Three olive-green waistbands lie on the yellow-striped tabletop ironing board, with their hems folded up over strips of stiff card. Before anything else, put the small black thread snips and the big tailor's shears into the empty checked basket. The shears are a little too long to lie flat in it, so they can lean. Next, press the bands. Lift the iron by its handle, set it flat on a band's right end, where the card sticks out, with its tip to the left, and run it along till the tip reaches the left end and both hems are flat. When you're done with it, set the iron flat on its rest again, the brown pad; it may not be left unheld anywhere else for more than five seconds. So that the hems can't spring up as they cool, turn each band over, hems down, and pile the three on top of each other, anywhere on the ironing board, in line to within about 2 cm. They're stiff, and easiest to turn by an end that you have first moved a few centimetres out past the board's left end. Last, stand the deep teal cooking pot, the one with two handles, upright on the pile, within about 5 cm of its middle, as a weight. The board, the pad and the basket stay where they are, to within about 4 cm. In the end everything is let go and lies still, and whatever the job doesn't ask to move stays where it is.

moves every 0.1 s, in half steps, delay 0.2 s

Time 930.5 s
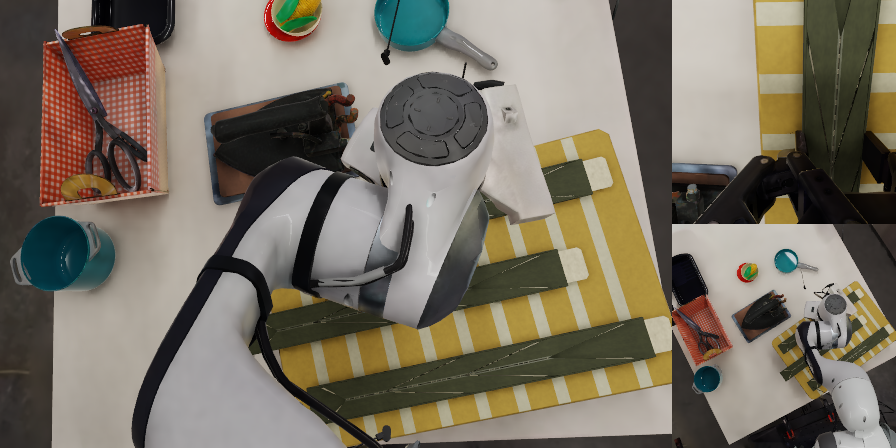C576 R503672282500600500521500402047e468543187

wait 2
R498478496
R498456494
R488452466
R478458435
R470468415
R463480400
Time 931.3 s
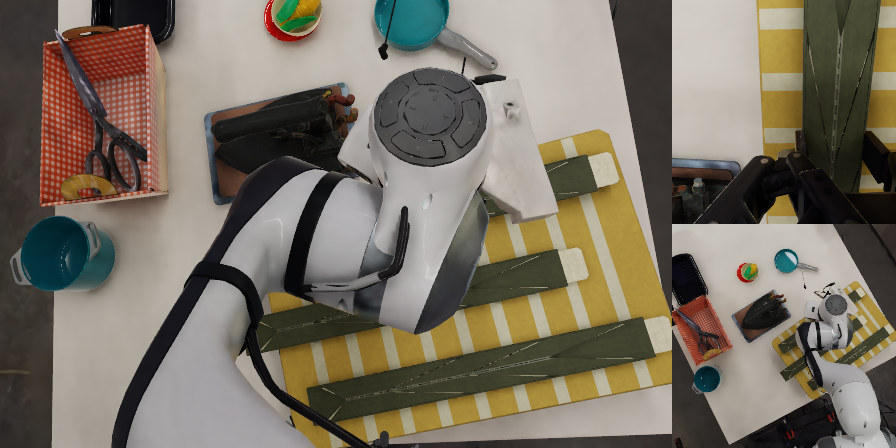C576 R503667281501600501521501402047e466541184

R463488400
R466492410
R471494428
R476504445504498505490
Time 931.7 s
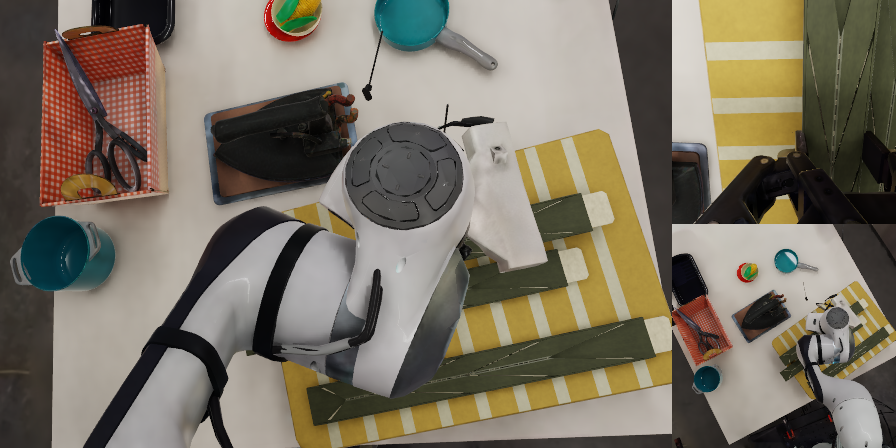C576 R499665268502600498521498402047e462536176

R481512460504496505490
R484518472504496505490
R487520480504496505490
R489516485504498505490
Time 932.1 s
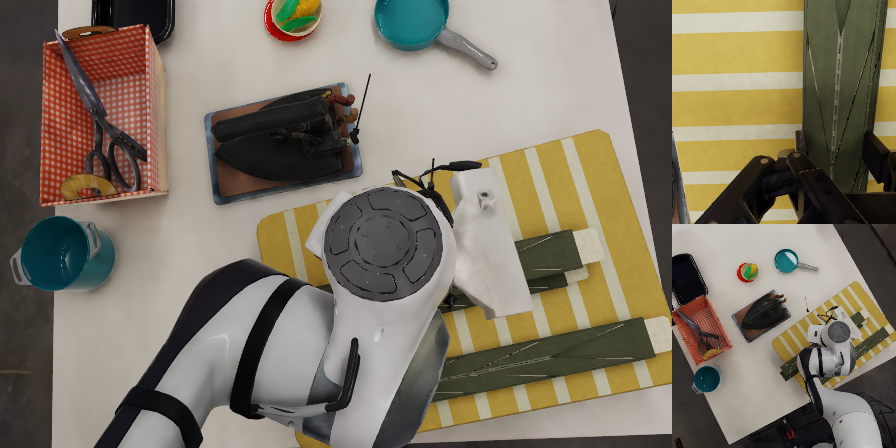C576 R496665259502600498520498402047e458533170

R492512491
R492510492
R492508492
R493508494
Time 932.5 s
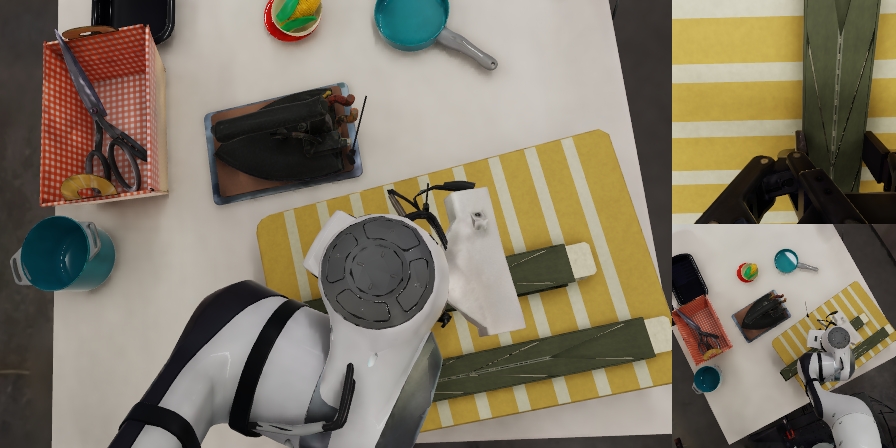C576 R495669255501600498520498402047e458532169

R495504498
hold
hold
hold
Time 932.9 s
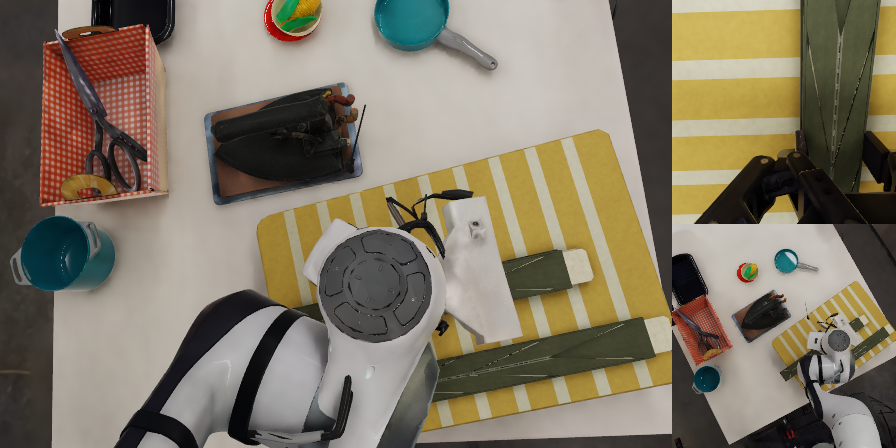C576 R494670254501600499520499402047e458532169

hold
R498498505
R498498505
R499498503
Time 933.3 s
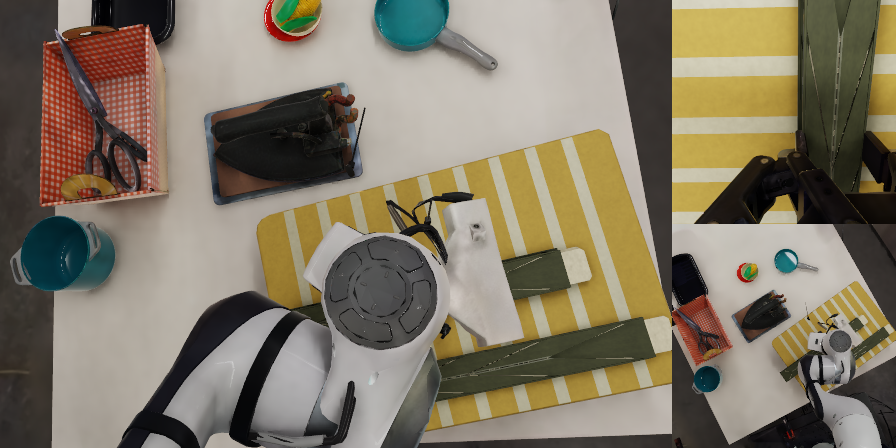C576 R494670254500600500521500402047e458532168

R499500503
hold
hold
R501500502500500500523
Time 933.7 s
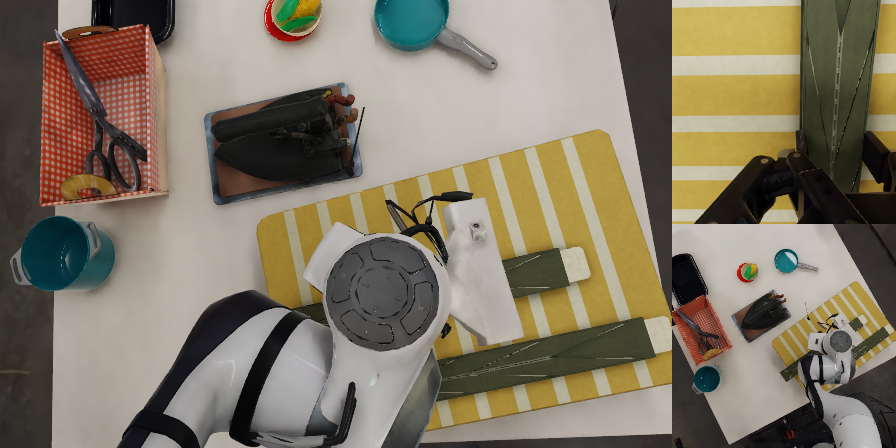C576 R494670254499600500521500402047e458532168

R501500502500500500523
R501500502500500500523
R501500502500500500515
R501500502500500500505
